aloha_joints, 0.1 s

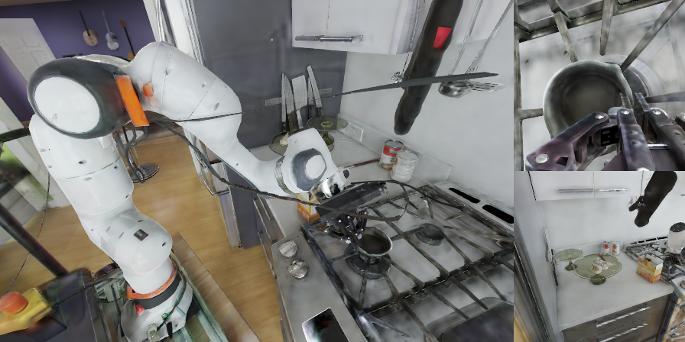R joints 17 3 -49 -135 -49 149 -45, 456 -351 72, 4 -55 -83, -80 48 -36, 8. Camera 50 -480 589, 50 66 -56, 75 -65 -10
[0.291, 0.047, -0.849, -2.353, -0.858, 2.593, -0.793, 0.09]

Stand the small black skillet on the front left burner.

[0.292, 0.061, -0.848, -2.353, -0.862, 2.598, -0.785, 0.25]
